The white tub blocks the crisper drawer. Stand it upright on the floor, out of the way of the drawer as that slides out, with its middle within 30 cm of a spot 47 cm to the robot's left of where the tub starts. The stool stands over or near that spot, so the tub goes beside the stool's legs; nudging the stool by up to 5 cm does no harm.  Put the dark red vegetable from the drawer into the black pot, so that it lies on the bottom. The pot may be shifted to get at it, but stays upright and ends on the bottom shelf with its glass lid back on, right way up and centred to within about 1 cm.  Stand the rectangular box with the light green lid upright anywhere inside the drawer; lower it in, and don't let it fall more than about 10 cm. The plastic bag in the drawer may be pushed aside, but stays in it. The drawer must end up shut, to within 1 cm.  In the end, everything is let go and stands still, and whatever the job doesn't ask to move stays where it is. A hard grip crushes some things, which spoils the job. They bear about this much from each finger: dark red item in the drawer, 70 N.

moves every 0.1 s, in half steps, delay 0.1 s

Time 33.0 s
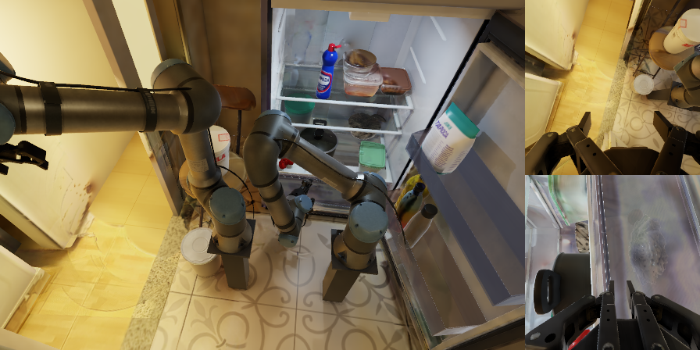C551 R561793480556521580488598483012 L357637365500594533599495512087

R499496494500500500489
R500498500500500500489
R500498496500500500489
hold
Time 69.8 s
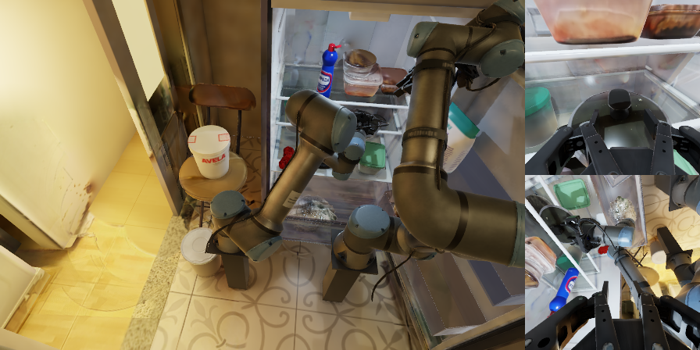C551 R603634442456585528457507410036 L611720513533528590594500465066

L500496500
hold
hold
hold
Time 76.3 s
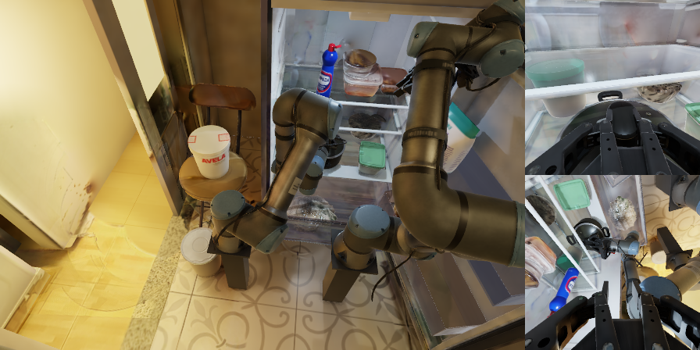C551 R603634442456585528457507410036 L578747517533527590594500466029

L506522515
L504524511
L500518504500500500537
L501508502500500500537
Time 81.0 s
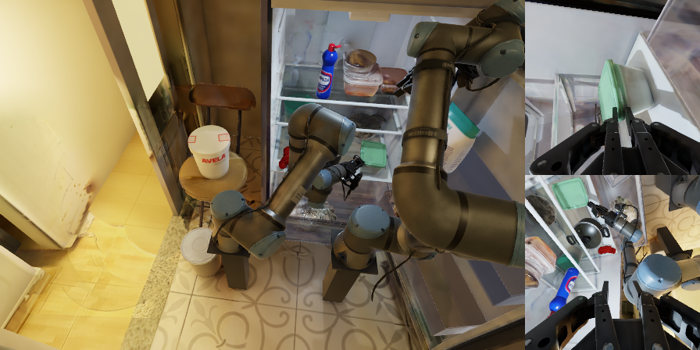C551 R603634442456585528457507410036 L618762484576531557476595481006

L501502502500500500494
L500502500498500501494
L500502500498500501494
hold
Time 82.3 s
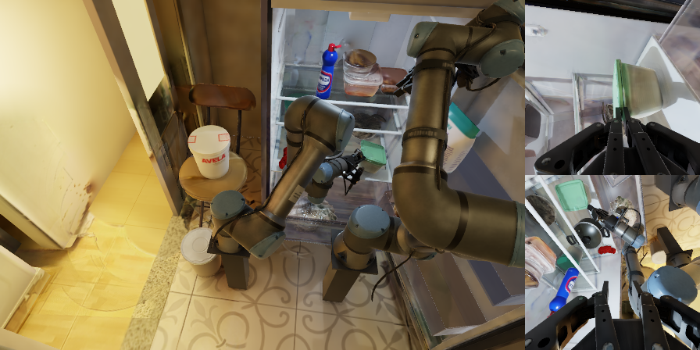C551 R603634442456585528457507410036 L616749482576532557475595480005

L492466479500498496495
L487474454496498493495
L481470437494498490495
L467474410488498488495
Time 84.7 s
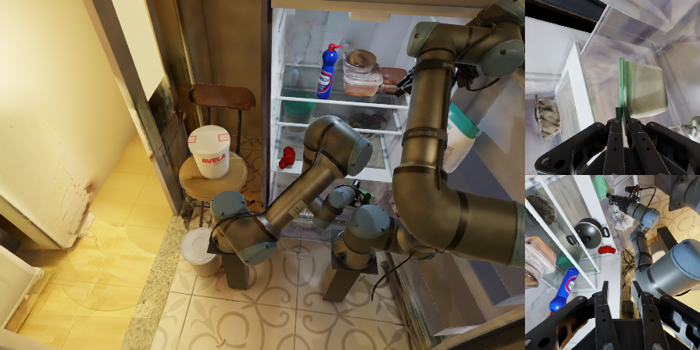C551 R603634442456585528457507410036 L614788462550563559465577447005

L506506506
hold
hold
L505510504498500501495
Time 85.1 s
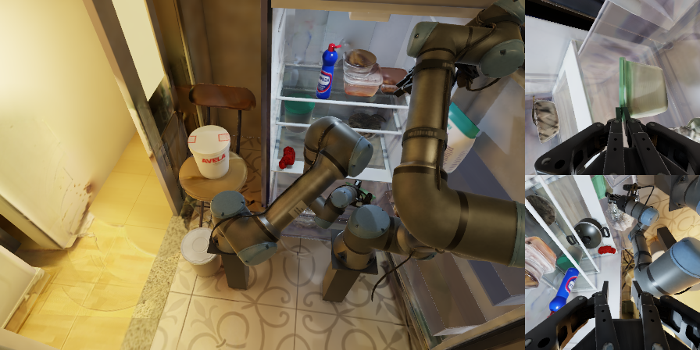C551 R603634442456585528457507410036 L615789463550564559464577447005

L511522507497500502495
L515532510493500504495
L513530511494500506495
L507518508496500505540
L503508505498500501540
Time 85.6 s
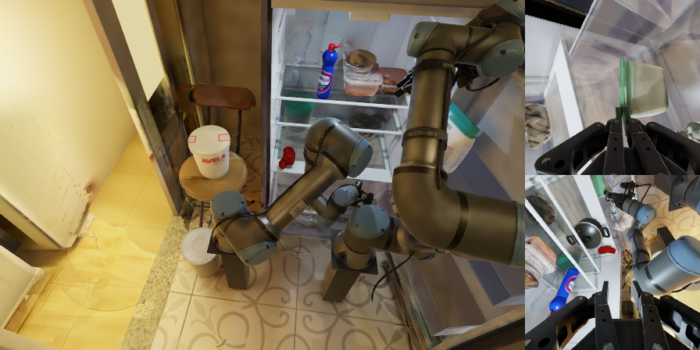C551 R603634442456585528457507410036 L617794464548567557462574445005

L501502502500500500540
L500502500500500500533
L492488491500500500521
L483472480500500500509
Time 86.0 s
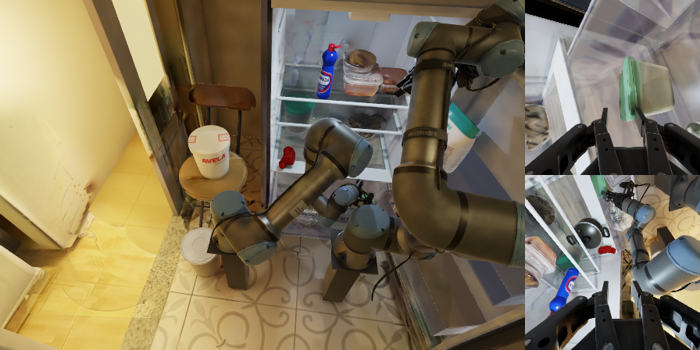C551 R603634442456585528457507410036 L617794465548567557462574444050

L481458476
L484456477
L492472486
L497486495
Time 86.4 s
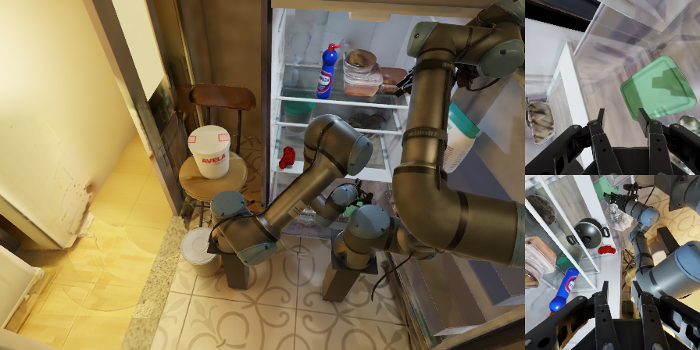C551 R603634442456585528457507410036 L614788460548567557462574444050

hold
hold
L490480499
L477464497
L467448496
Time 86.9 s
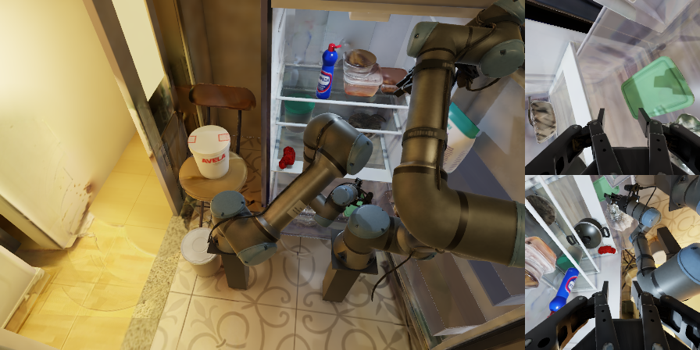C551 R603634442456585528457507410036 L612785460548567557462574444050

L467448496
L466464494496492498500
L464482491492484495500
L445498482486468492460
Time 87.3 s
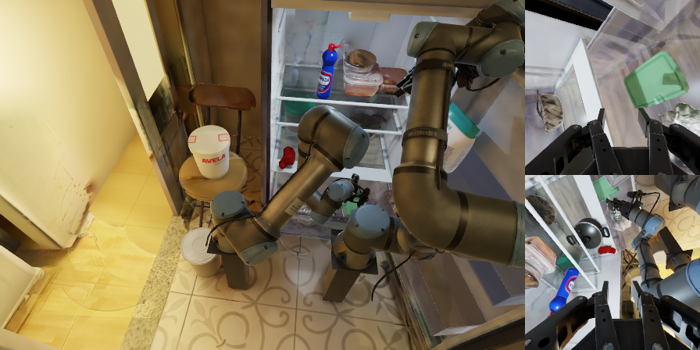C551 R603634442456585528457507410036 L605778459546568557465573441050

L428500473483458491460
L403502462477442488460
L389502459476434487466
L380502450476428484481
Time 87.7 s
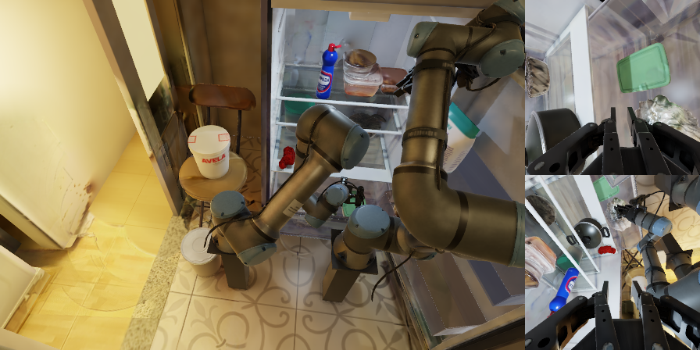C551 R603634442456585528457507410036 L589779453531573561493565425008

L379504449478428483492
L379504446481430483500
L379506446484430484500
L382510442485430486500
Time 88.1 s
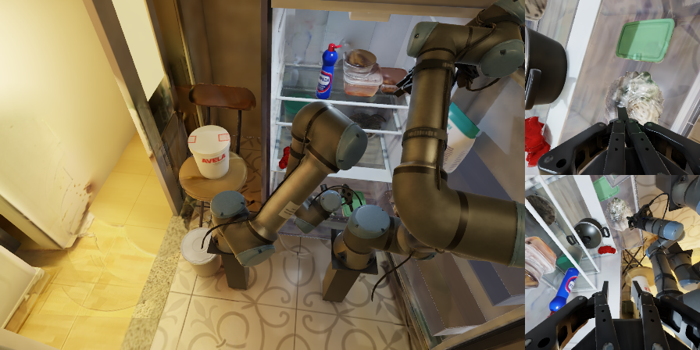C551 R603634442456585528457507410036 L567780443511579560534554423000

L383514440486430485500
L389520438487434487500
L394524440489436490500
L415524451491448493500
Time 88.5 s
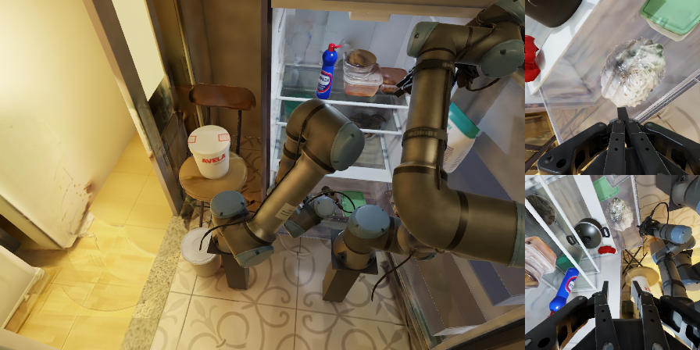C551 R603634442456585528457507410036 L546784432492584554568544442000

L432520459492458495500
L459520473496474498500
L475522482497484499500
L493538492
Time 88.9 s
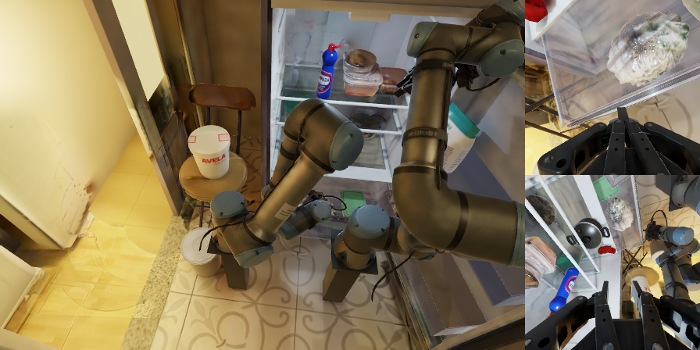C551 R603634442456585528457507410036 L536788426483586549580541456000

L498552497
L502548511
L502532522
L505514539
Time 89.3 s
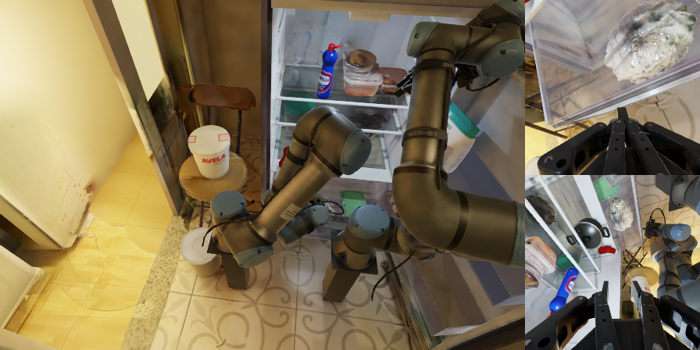C551 R603634442456585528457507410036 L536795428483586549580541456000

L507506543
L511500561
L512500574503504501500
L515498596510516506500
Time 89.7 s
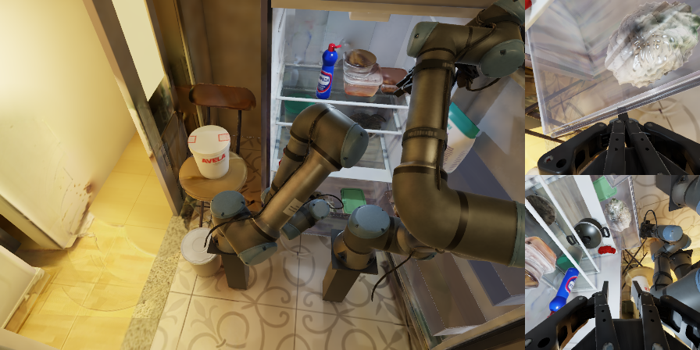C551 R603634442456585528457507410036 L538796438483586549580541456000

L516500605517528513500
L516498614523536519500
L515500615523538519500
L514498610525536518500
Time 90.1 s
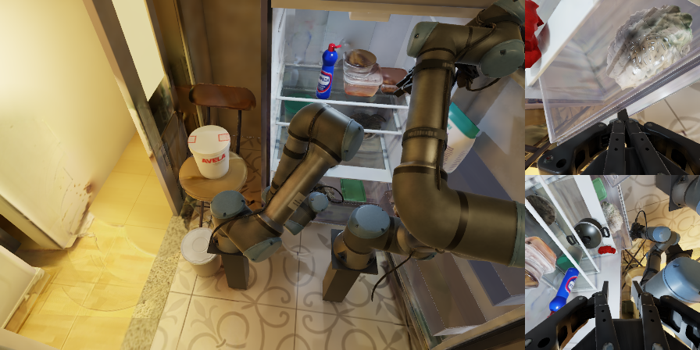C551 R603634442456585528457507410036 L541796458487577562565554447000

L514500606525534518500
L514500590521530516500
L511500577517526513500
L506500553510516508500
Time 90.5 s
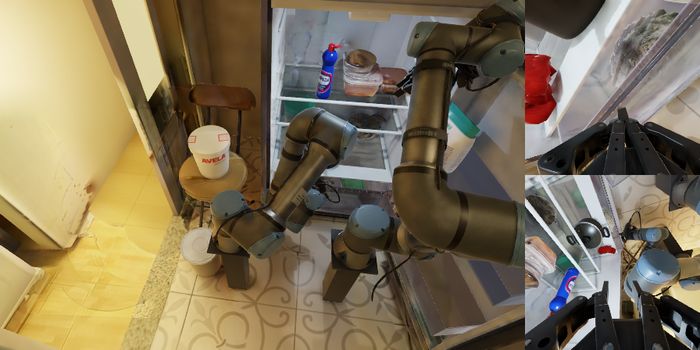C551 R603634442456585528457507410036 L543796475493567574548567444000

L505500539508508505500
L504502526
L504502526
L502502515
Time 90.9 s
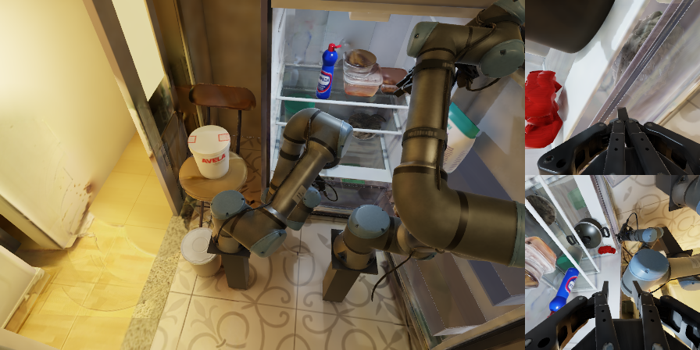C551 R603634442456585528457507410036 L544796481495564576545570444000

L500500507
hold
hold
L499494482500500500540
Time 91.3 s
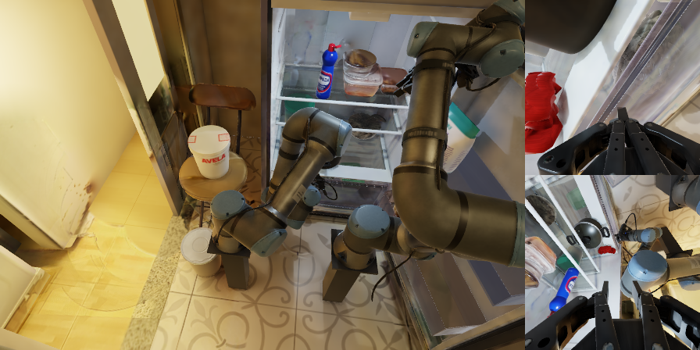C551 R603634442456585528457507410036 L544796482494564576545570444000

L496490463500500500540
L496474446500500500540
L495460445500500500540
L497444441500500500534
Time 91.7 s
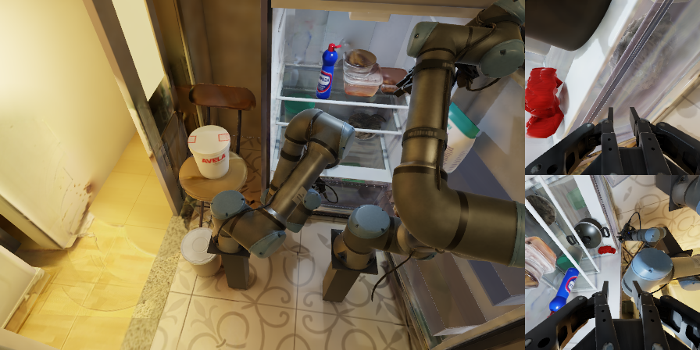C551 R603634442456585528457507410036 L543792474494565576544570444037

L497440437500500500522
L499448447502500499510
L498462462
L499482482
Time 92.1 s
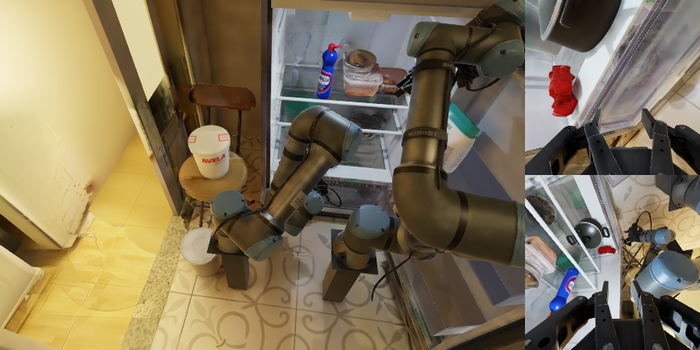C551 R603634442456585528457507410036 L543783464495564577544570444060

L500492493
hold
hold
hold
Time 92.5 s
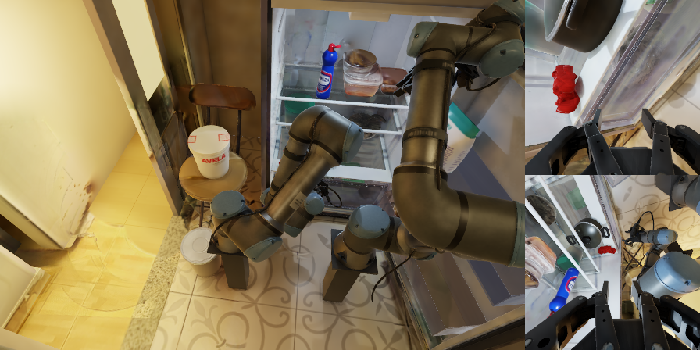C551 R603634442456585528457507410036 L543782463495564577544570444060

hold
hold
hold
hold
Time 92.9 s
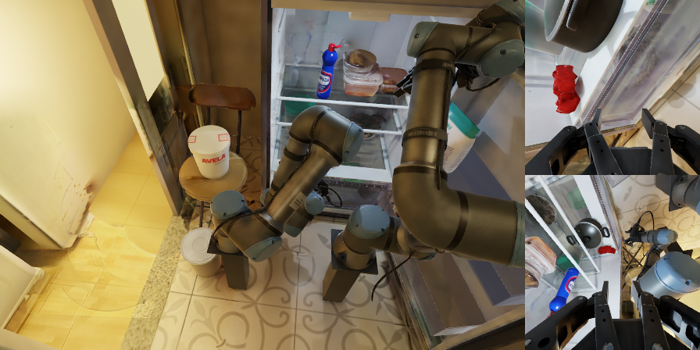C551 R603634442456585528457507410036 L543782463495564577545570444060

hold
hold
hold
hold
